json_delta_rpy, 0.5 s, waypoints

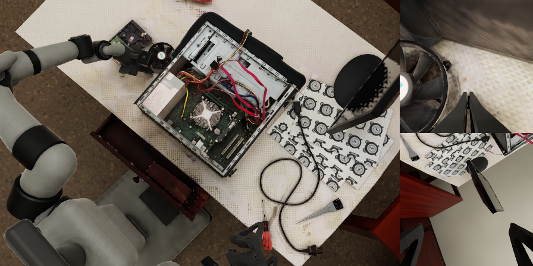R 279 -255 381, 77 3 -64, 30 87 40, 89. L 405 321 19, 27 -61 -74, -91 -42 1, 3. Camera 263 -69 1128, 11 11 -99, 72 -69 0

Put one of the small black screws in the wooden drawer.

{"left": {"position": {"x": 2.9, "y": 2.4, "z": 27.7}, "rotation": {"roll": 0.1, "pitch": 0.4, "yaw": 0.1}, "grip": 0.00}}
